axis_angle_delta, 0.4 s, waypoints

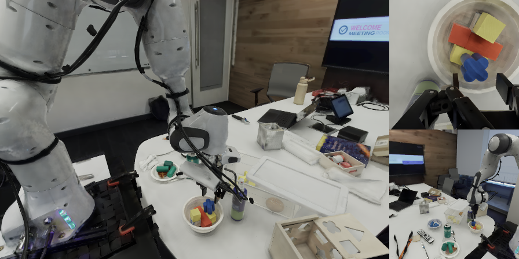R 436 -104 111, -2 0 -100, -35 94 1, 51. Camera 136 -516 652, 45 77 -46, 86 -51 -2

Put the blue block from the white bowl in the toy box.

position: -0.4 0.2 0.2; rotation: -0.09 -0.83 0.55 1.5; gripper: 5.1
